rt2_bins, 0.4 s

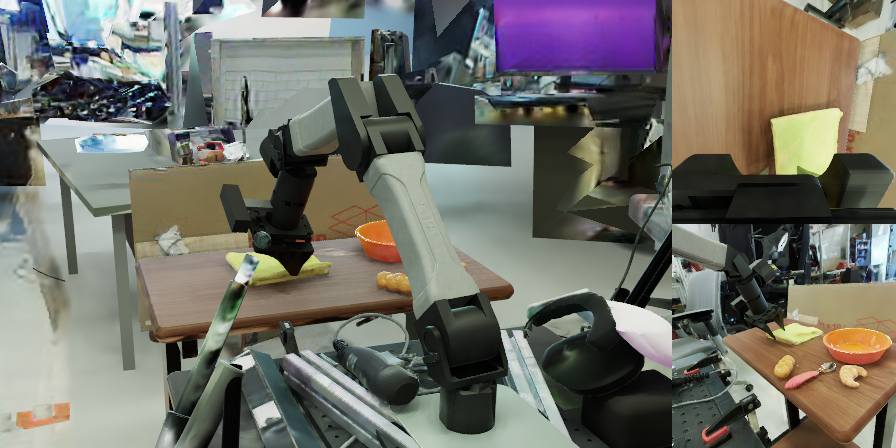R 554 75 36, 39 21 -90, 91 6 41, 43. Camera -768 369 501, 92 -26 -28, -27 -96 0

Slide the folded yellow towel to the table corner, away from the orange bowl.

0 127 129 127 128 128 128 109
